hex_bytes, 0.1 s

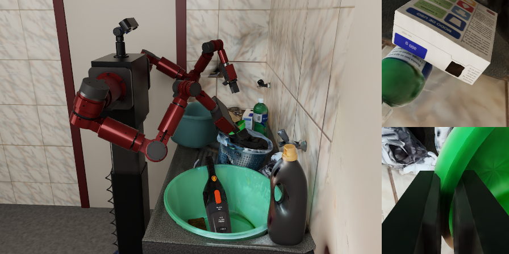R 185 461 1241, 63 69 34, -15 -32 93, 5. L 253 425 1773, 35 91 -22, -6 26 96, 65. Camera 791, 0 34 94, 100 0 0

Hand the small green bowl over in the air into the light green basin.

8176A882188D87C772FFF80F9478037B381C78C25D
